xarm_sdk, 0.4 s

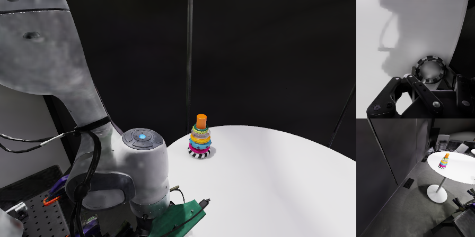R 315 -254 9, 0 0 -100, -100 5 0, 60. Camera 186 -487 528, 60 64 -48, 72 -69 -1
arm.set_servo_cartesian([315.3, -254.2, 9.3, 179.9, 0.2, -92.7])
arm.set_gripper_position(580)

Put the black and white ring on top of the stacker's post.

arm.set_servo_cartesian([317.8, -253.0, 19.1, 180.0, 0.2, -92.8])
arm.set_gripper_position(190)
